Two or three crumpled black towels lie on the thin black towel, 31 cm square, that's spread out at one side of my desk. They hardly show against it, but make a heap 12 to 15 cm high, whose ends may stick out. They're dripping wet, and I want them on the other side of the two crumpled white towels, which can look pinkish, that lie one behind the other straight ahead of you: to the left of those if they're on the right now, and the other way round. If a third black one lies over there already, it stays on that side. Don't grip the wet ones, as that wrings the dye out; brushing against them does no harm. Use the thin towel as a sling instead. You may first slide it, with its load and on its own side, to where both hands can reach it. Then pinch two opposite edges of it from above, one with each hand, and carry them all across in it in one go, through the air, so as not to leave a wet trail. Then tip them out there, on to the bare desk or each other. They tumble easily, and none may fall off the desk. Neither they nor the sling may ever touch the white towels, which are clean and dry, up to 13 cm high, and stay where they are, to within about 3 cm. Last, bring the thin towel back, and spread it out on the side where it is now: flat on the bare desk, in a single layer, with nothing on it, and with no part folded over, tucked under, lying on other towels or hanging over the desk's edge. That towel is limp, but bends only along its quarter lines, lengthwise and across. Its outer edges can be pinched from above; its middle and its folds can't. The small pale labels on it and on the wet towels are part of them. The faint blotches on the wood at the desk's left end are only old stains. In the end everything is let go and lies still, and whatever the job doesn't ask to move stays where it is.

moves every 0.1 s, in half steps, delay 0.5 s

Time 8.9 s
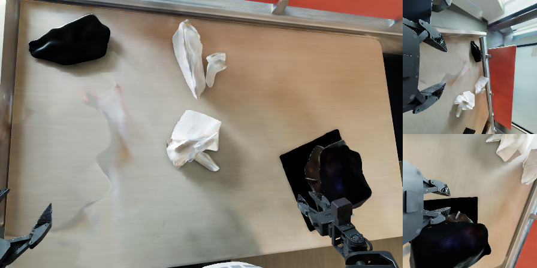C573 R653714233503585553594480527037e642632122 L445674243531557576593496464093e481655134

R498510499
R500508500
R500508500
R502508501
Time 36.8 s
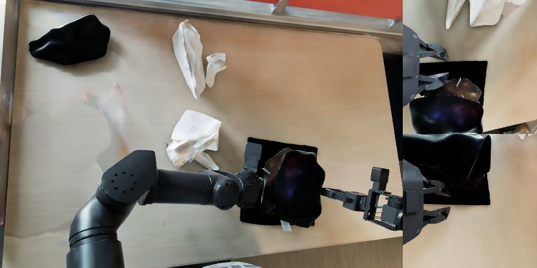C573 R676721237482596523597521491036e683611159 L603721248544589513589459479038e493634238

R498508501 L502508499
R498508501 L501508496
R498508501 L501510498e499516489
R498508499 L503510497e499518487
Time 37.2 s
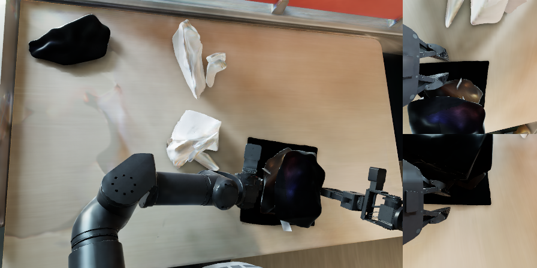C573 R676723237482596523597521491036e683611160 L603723248544589513589459479038e493637237

R500508500 L502510499
R500510500 L500508500
R498508501 L502506501
R498506499 L502506499
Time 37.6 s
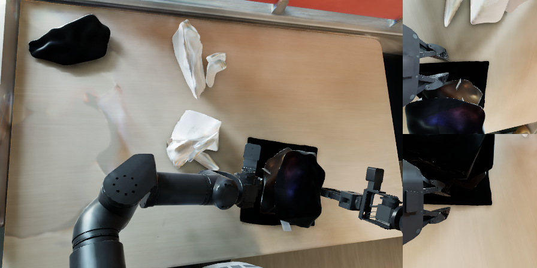C573 R675725237482596523597521491036e683611160 L603724248544589513589459478038e494637236

L501504498
L499502496
L499502498
hold
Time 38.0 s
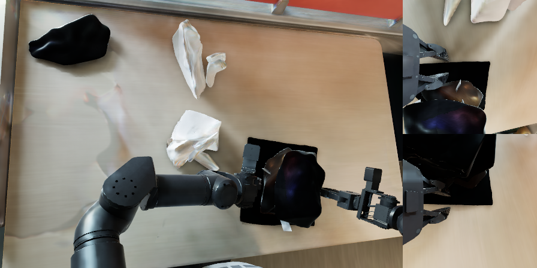C573 R675727237482596523597521491036e683612161 L604726248544589513589459479038e494639234

R499504502498502499482 L499504498502500501480
R499506502498500499482 L499508496502500501480
R499506502500500500486 L500510494500500500485
R499506502500500500495 L499508496498500499495
R498504499500500500480 L500504500500500500480
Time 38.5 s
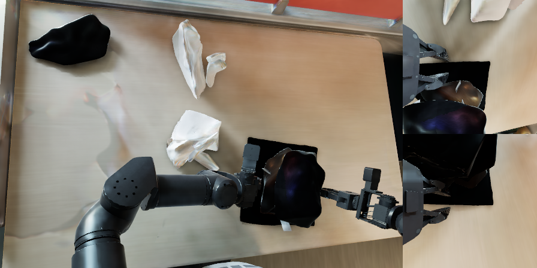C573 R675727237482596523597521491036e683612161 L604727248544589513589459479038e494640234

R498502499500500500481 L498502499500500500481
R498500499500500500488 L501502498500500500487e498508493
R496500501500500500492 L501502496500502500492
R496500501500500500492 L501500496498500499492
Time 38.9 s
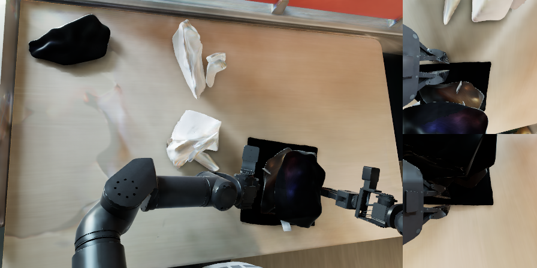C573 R675728238482596523597520490019e684612162 L604728248544589513589459478020e494640234

R494500500499500502492 L501500498500500500492
R496500501
R496500501
hold
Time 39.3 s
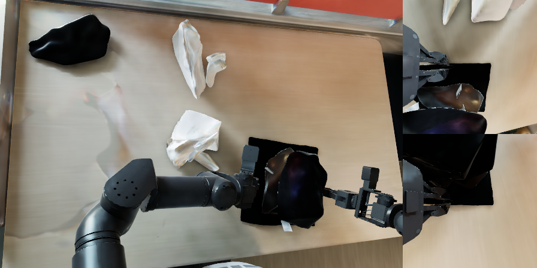C573 R676729238483596523598519490009e684612162 L604728248544589514589459479009e494641233

hold
hold
hold
R496488499 L503488497
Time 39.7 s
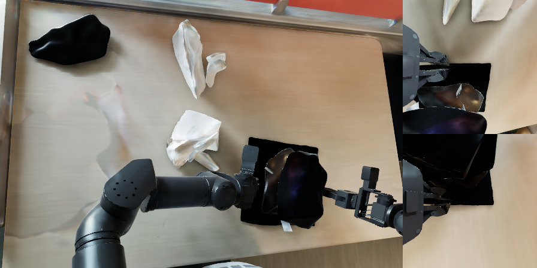C573 R676729238483596522598519490009e684612162 L604728248544589514589459479009e494641233

R496476501 L505476497
R497468503 L508466500499502498492
R497468503504500501492 L510462503
R499468504 L508464502
R502470501 L503468503
R505478504 L501478504e493504496
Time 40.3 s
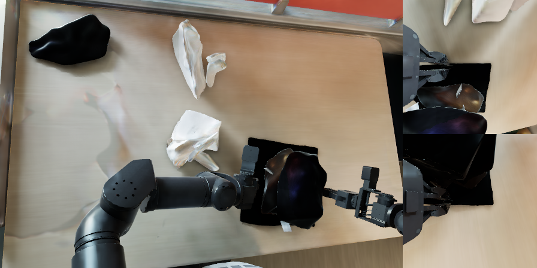C573 R675727237483596522597520490009e684612162 L603728248543589514589460479009e494641233

R503480503502500499492 L504478507499498498492e495504496
R499476502 L510476503497498495492
R497472503501500502492 L513472504
R496472505 L513470506501500496492
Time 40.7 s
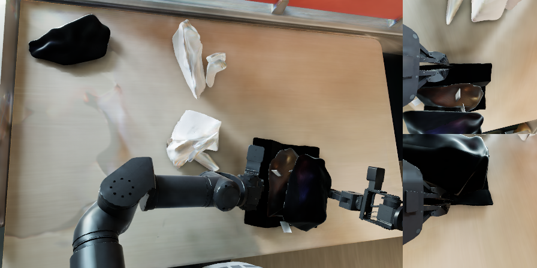C573 R673721237481595523597522490009e683611159 L605721247545589512588458478009e493640234

R497474503502500501492 L513470506
R498474501500498500492 L512470508501500496492
R502484501 L509478507
R502484507502500499492 L505478512
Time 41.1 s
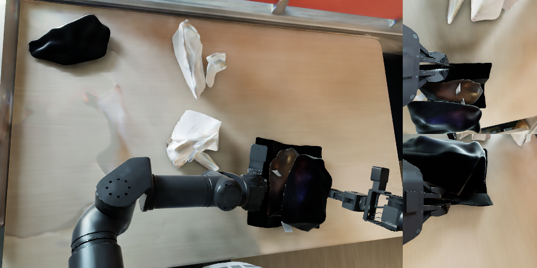C573 R671717238480595523597523491009e683611157 L606717246546588512588457478009e493640234

R497480510502500501492 L503476513501498496492
R497476512 L502472515e490500499
R499476512501498498492 L500474516501498496492
R498474516502498499492 L500474516
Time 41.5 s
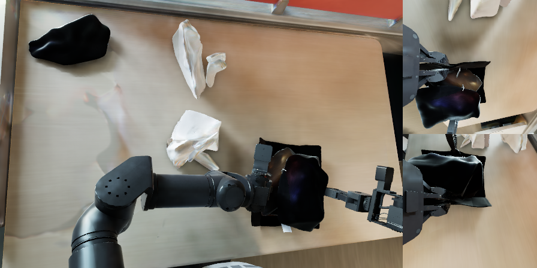C573 R669712238477594523596526492009e682610156 L608712246548587511586455478009e493639235

R496474515502498501492 L500474516501498496492
R501484511 L500480515
R503484513 L495482517501496496492
R500482515502498499492 L491478518
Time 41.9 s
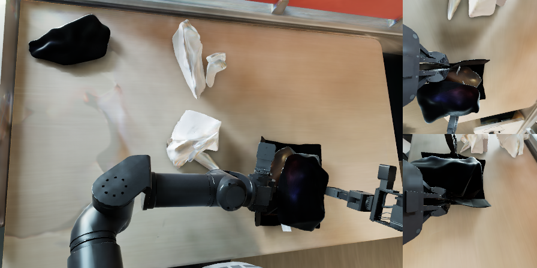C573 R666708239475594524596528492009e682610156 L609708246550586511585453477009e492638235

R499478520 L488476522501496496492
R499476520 L489474524
R499476520502498499492 L487476523503498497492
R499476520 L489474524
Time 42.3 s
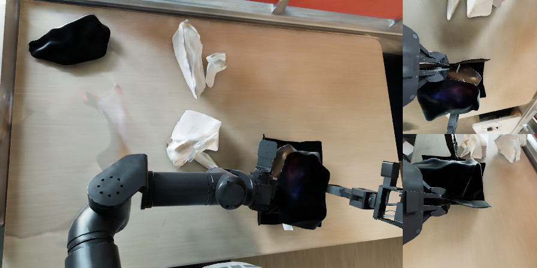C573 R664704242472593524595530494009e683609158 L610704248552584511584451478009e491638235

R500484515 L491482518
R508494508 L496488513
R509500505 L497496510
R510500503 L498496508
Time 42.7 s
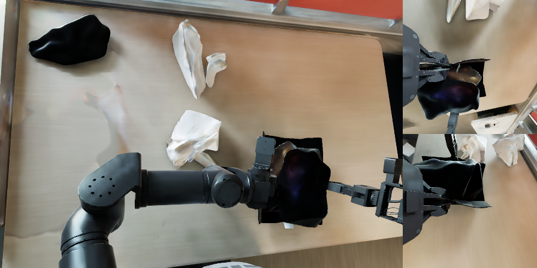C573 R661699244471593524595531496009e684609160 L608700250554583511583449479009e488637236

R510500503 L497496510
R510500503 L498498508
R510500503 L498500506
R508500502
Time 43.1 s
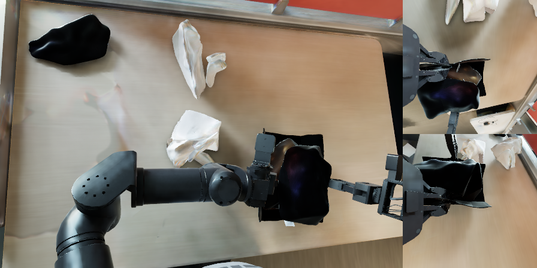C573 R660697246471592525595531497009e684608161 L607697251555583512583448478009e486636236

R506500502
R504500499
hold
hold
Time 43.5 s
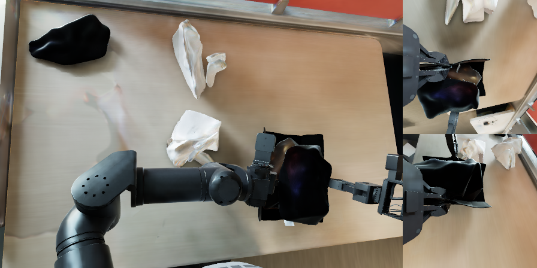C573 R660697247471592525595531497009e684608161 L607697252555583512583448478009e486635236

hold
hold
hold
hold
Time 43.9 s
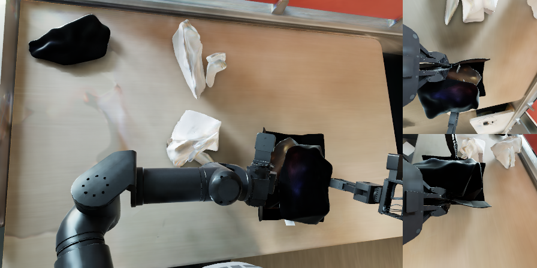C573 R661697247472593525595530497009e684608161 L607697252555583513583448478009e486635236

hold
hold
R496492507501498502492 L496490505500498500492
R490484514501496502492 L491482510501496498492
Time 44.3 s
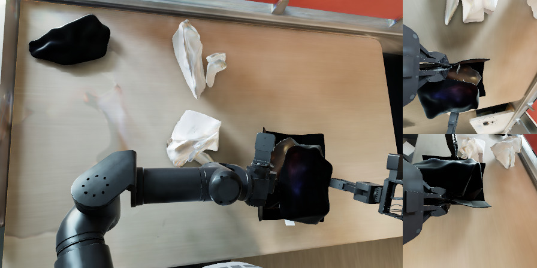C573 R661697247472593525595530497009e684608161 L607697252555583513583448479009e486635236

R488478520501496502492 L490474514
R488476520501496502492 L488476513502498501492
R490476520501496502492 L490474514
R490476520503496503492 L491474510502498499492
R488478520 L490474512
R487478517501498502492 L489476511502498499492
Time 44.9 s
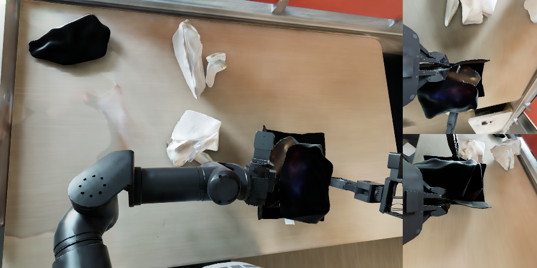C573 R660695248470592525595531498009e685607162 L605695254555582514583448480009e485635237

R492486512 L494484507
R492484512501498502492e505484512 L493484504500498500492
R488482513e504482514 L488480505
R486478515501496502492 L487474511500498500492
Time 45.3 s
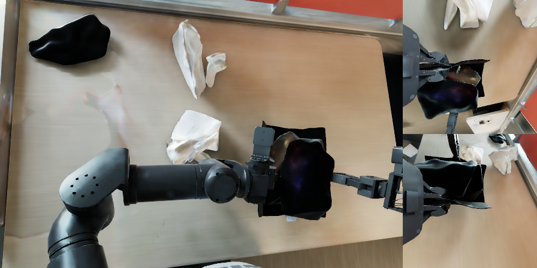C573 R658690252468591526595533501009e686606165 L603690257555582516583448481009e483633237

R486478515 L487474509502498499492
R486476515501496502492 L488474507
R485476517501496504492 L485476508502498501492
R485476517 L487474511
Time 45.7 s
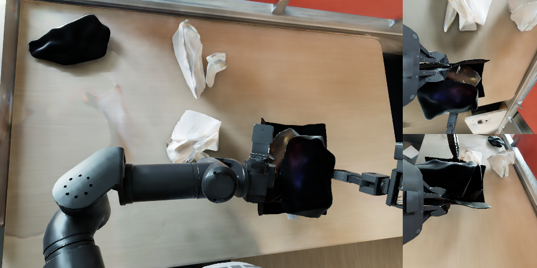C573 R656687254467591526594534502009e686605167 L601688258554582517584449481009e481632237

R485478517501496502492 L487474509501498498492
R491486510 L493484504
R487486509 L489486501
R481482507501498502492 L485482500500498500492
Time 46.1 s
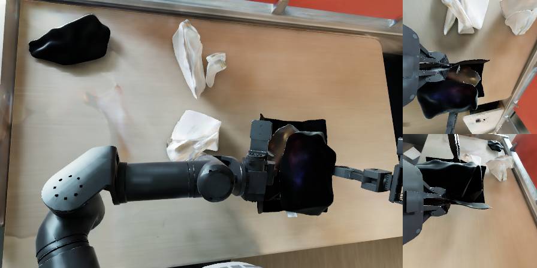C573 R654683257465590526594535504009e687602170 L598683260554582519584448482009e478630238

R479478509 L481476503
R479478509 L482476499
R476478510499496502492 L481478501502498501492
R476478510 L481478501
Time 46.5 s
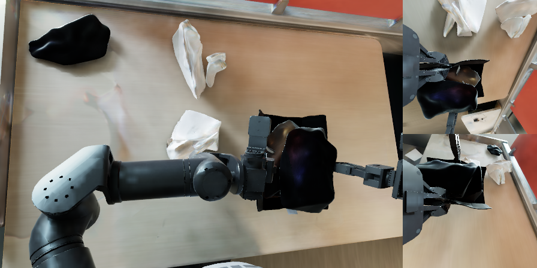C573 R651679260463589525593536507009e687601173 L596679262554582520584448484009e476628238

R479478509502496501492 L482476499
R479478509 L481476501501498498492
R484486504 L488486499
R484488506499498502492 L488488499
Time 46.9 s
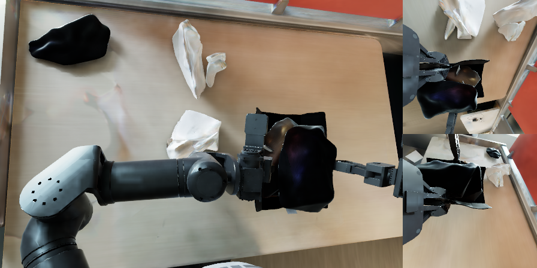C573 R647675261462589525592538508009e688600175 L592675263553582521585449485009e472627237

R479486507499496502492 L484484500
R475480510 L479480500500498500492
R477480508501498502492 L477480500
R475482508 L477480500
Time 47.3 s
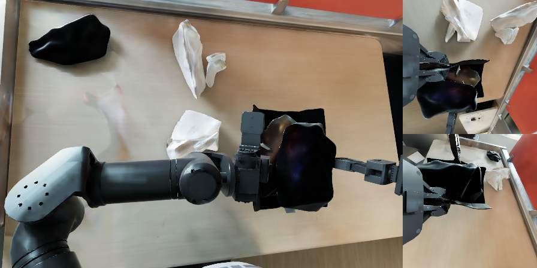C573 R643671263461589525592538510009e688599177 L588671264553582523585449486009e469625237

R475482508501498502492 L477480502502498501492
R473480507 L479480500
R475482508499496502492 L480480499
R484488506 L487488501
